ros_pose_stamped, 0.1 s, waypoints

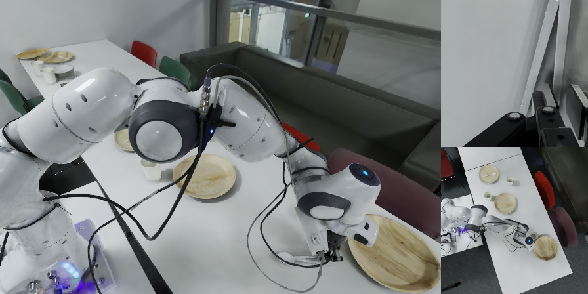R 605 -401 17, -1 1 -100, 51 86 0, 15. Camera 102 -528 740, 49 61 -62, 80 -60 3
pose: {position: {x: 0.6053, y: -0.4010, z: 0.0170}, orientation: {x: -0.265, y: -0.964, z: -0.003, w: 0.006}}
gripper: {position: 0.0152}

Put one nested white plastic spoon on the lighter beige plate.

pose: {position: {x: 0.6066, y: -0.4027, z: 0.0124}, orientation: {x: -0.273, y: -0.962, z: 0.002, w: 0.002}}
gripper: {position: 0.0147}
